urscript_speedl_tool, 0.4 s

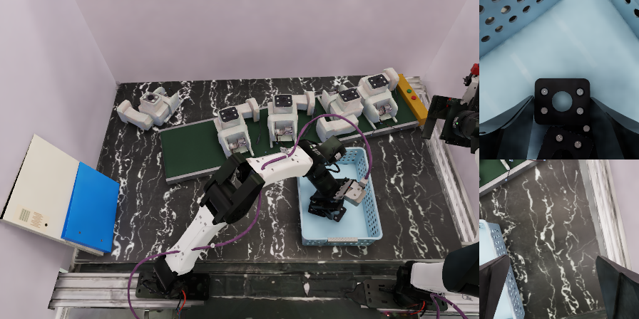R 471 705 491, 19 72 67, 96 0 -28, 89. L 238 946 400, 59 66 -46, -60 -2 -80, 53. Camera 968, -4 85 52, 100 5 0

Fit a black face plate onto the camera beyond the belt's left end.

speedl(in_tool([0.000, 0.000, 0.000, 0.00, 0.00, 0.00]), a=5) # right
rq_move(7) # right
speedl(in_tool([0.003, -0.001, -0.002, 0.00, 0.00, 0.00]), a=5) # left
rq_move(129) # left
